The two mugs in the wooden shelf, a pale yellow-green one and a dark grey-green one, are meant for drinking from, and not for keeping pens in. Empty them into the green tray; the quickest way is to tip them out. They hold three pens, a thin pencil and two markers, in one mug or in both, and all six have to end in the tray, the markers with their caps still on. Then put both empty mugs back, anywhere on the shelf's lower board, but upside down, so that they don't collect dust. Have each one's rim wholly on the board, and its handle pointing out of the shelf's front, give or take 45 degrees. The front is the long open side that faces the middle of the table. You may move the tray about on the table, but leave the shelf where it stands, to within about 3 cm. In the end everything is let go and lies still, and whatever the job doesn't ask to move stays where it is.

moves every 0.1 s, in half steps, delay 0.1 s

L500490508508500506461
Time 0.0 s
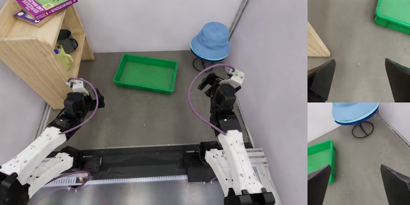C560 R569651365526517595591529470086 L424679360498541591598483509086

L499480518515498513461
L498458536529494524472
L495438554542488532500
L490416570554478541500
L482396577562466543500
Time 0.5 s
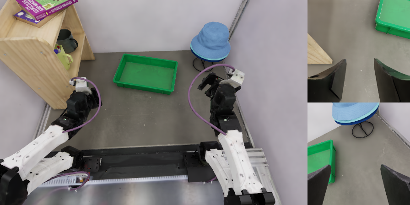C560 R569651365526517595591529470086 L424676364494532594599492509048

L472382579564452540500
L462372574564440534500
L450362567561426525500
L447348561559418515500
L443348551550412503500
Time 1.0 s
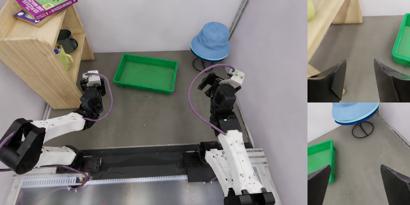C560 R569651365526517595591529470086 L422667379466503594593515533048

L440364537538410494500
L445392523525416487500
L447420513513424483500
L456452502501440484500
L462470496495454486500
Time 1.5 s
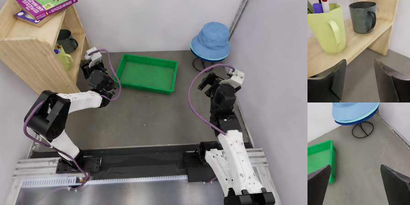C560 R569651365526517595591529470086 L416646390427486567568502573048

L472486490494470492500
L484494493494482496500
L490500495494490500500
L494498500496494500500
L494492502
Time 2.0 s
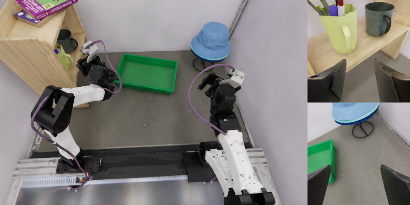C560 R569651365526517595591529470086 L412644389417491556556500583048

L496492504
L498494504
L498498504
hold
hold
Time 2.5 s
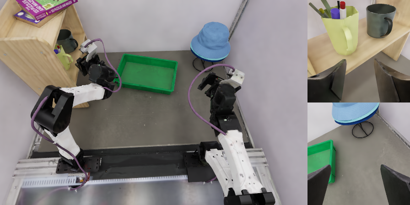C560 R569651365526517595591529470086 L412643389416492554554500584048

hold
hold
hold
hold
hold
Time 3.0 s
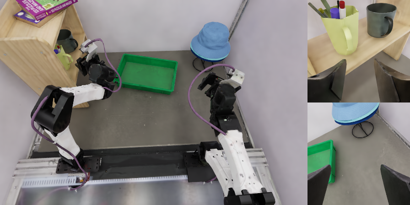C560 R569651365526517595591529470086 L412643389416492554554501584048

hold
L488500503500498500500
L474500507500492500500
L457500510500488500500
L449500511502486500500
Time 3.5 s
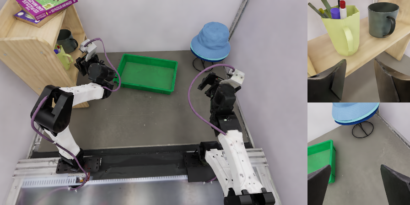C560 R569651365526517595591529470086 L409644390415492552552502585048

L447502511502484500500
L447502511502484500500
L459500510504488500500
L468496504504492500500
L482494501504496498500
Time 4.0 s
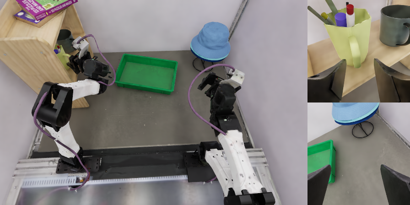C560 R569651365526517595591529470086 L400645392410492543543503590048

L490492501
L496492502504500498478
L498490500504500498478
L498488498506500498484
L498488498
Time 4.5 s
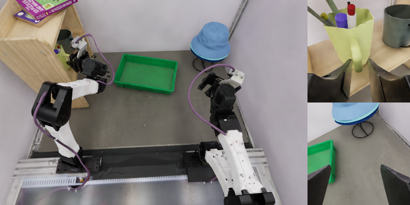C560 R569651365526517595591529470086 L397646392409492541541504591026

L498488498
L500490498
L500490498
L500492498504500500474
L500494498502500500474
L500496498500500500484
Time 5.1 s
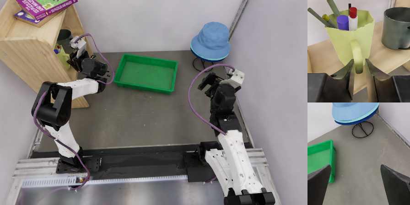C560 R569651365526517595591529470086 L397644392409492541541502591014

L500500500500500500490
L500500500500502500490
L500500500500500500490
L504488498500502500490
L508476498
